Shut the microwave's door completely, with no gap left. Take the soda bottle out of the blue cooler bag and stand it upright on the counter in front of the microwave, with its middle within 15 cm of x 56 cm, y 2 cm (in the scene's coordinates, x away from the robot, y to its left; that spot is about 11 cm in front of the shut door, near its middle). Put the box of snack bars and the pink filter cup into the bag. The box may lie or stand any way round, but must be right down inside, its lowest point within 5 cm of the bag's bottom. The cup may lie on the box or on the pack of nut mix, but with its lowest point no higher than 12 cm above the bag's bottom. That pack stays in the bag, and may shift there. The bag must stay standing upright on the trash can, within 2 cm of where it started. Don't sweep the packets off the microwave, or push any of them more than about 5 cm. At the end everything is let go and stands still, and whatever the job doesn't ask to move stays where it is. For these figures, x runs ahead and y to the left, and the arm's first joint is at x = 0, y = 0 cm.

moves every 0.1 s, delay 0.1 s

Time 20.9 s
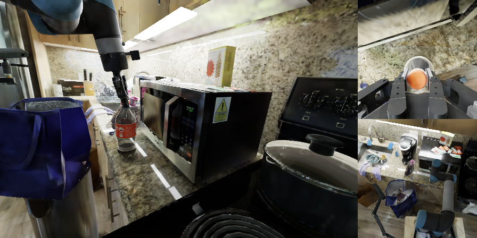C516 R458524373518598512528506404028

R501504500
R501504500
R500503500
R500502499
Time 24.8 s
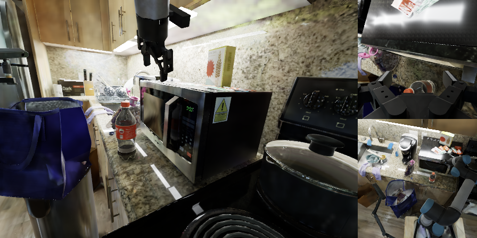C516 R486494370495578562568548445085

R554476523513485489500
R563474525515483487500
R569475526516482484500
R572478525517482482500
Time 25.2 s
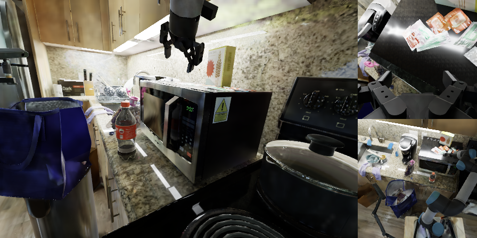C516 R508485379492567574585543470085

R572481522518483481500
R570485519518484480500
R566490515518486480500
R558494512516488480500
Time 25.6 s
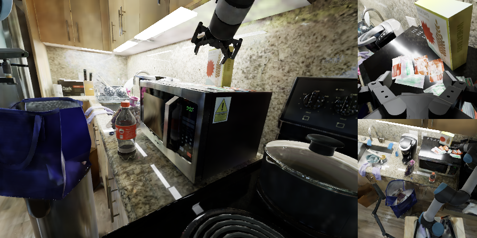C516 R530479387490553585596527494085

R550497508515490482500
R540499505512492484500
R530501503510494488500
R518502501506497493500
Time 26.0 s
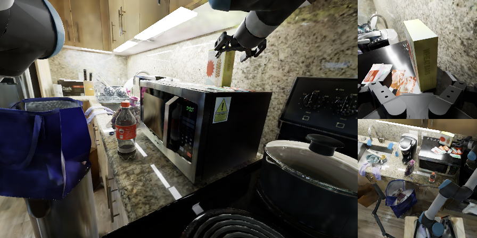C516 R548478390490539592599505509085

R508502500503499497500
R503501499
hold
hold
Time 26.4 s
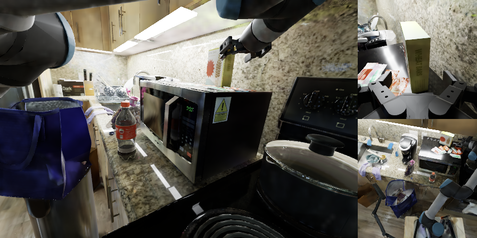C516 R551478390490535593599500511085

hold
hold
R500500511
R497498536
R493497559
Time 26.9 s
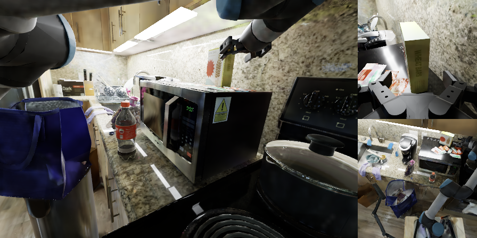C516 R551478393490535593599500511085

R492498556
R495500531
R498501509
hold
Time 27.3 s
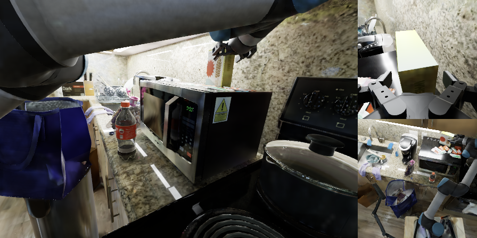C516 R549477408490535593599500511085

hold
hold
hold
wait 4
R500499500500500500460
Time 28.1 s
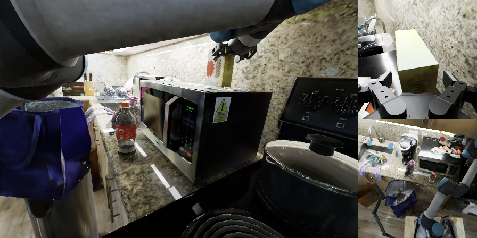C516 R549478408490535593599500511085

R500499500500500500460
R500499500500500500460
R500500500500500500460
R500500500500500500460
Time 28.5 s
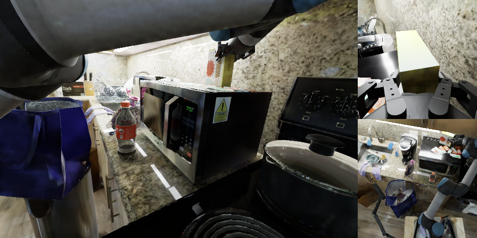C516 R549477408490535593599500511042

R500500500500500500460
R500500500499500501461
R500500500499500501462
R499494499502501500462
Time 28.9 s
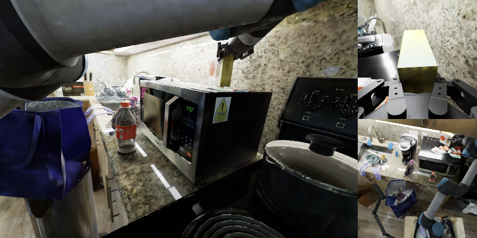C516 R548477408490536593599501511038

R499489498505501500490
R497483497507502500490
R497482497507501501490
R498487497505501501490
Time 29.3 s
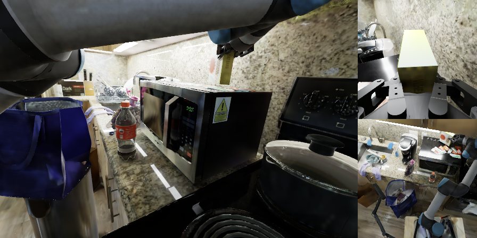C516 R548473408491529595600500509038

R500492498
R500497498
R500497499
R500497499
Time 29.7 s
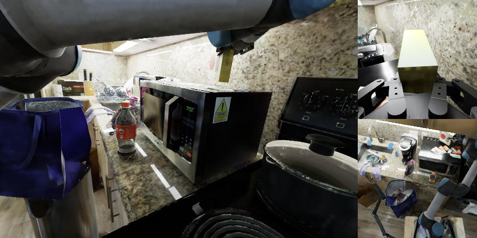C516 R548472408491527596600501509038

R500497499
hold
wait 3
R492498506500499500490
R468497523499495501490
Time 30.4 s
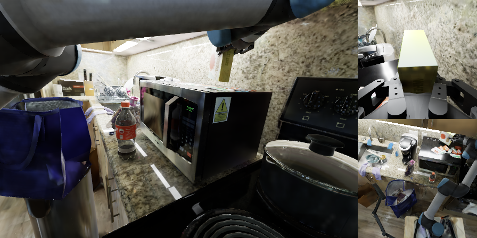C516 R547471408491527596600501509038

R433497545498490503490
R396497563496485505490
R366499569495482506490
R406499544497488504490
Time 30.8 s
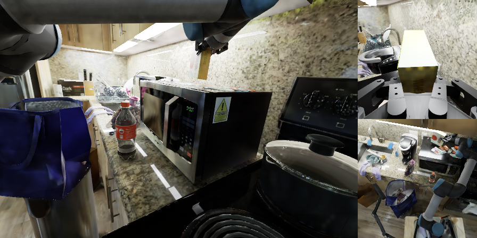C516 R521471424477530593597506522038

R393502538497487504490
R370506535496484505490
R385505530496485504490
R387507518496486503490
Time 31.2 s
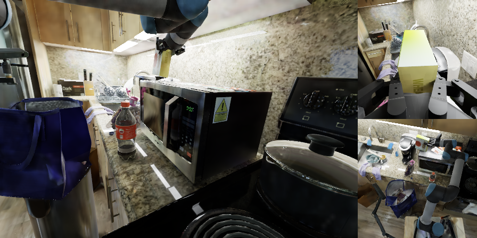C516 R471472440456532584590514542038

R380511509496485504490
R395510507496487503490
R414508499497489503490
R426510496497491502490
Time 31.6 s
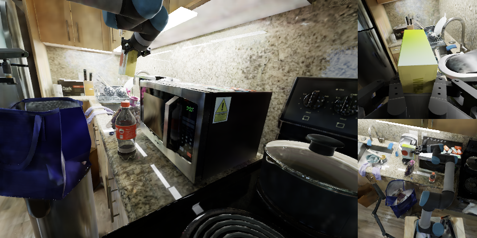C516 R440475441444533576583519553038

R425510495497491502490
R466504497499496500490
R491502499
hold
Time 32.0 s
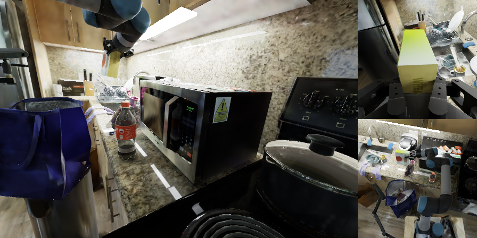C516 R420477440437534570578522559038

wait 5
R497502500499500500490
R488505500495499501490
R475509498489499501490
R462514496483498501490
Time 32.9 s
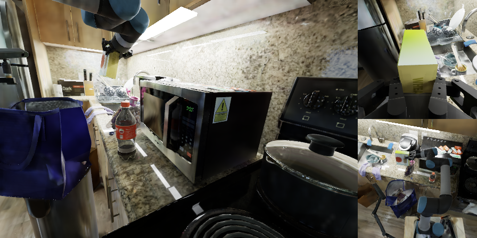C516 R416479440436538567577526558038

R452517492479499499490
R444521488475500499490
R439522482472501497490
R437524477470503495490
